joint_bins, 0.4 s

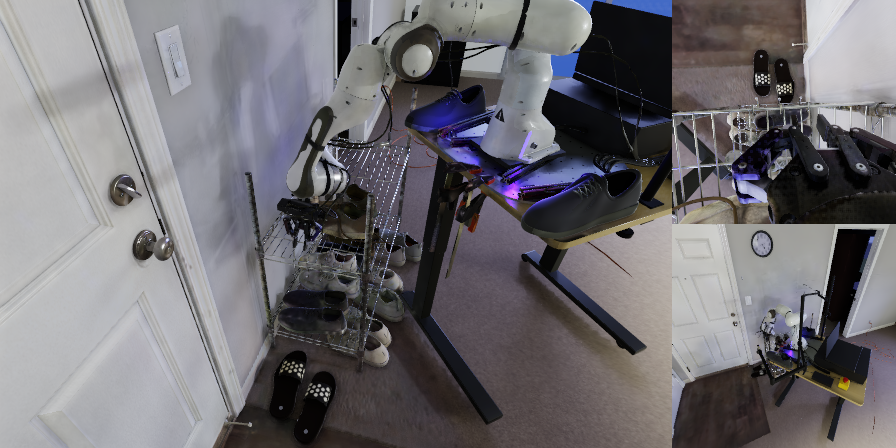R joints -18 85 3 -78 60 167 55, 584 -185 -286, 23 16 -96, 76 -65 8, 32. Camera 827 752 570, -29 -73 -62, -93 37 0

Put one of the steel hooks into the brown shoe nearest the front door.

133 134 124 137 125 124 135 91
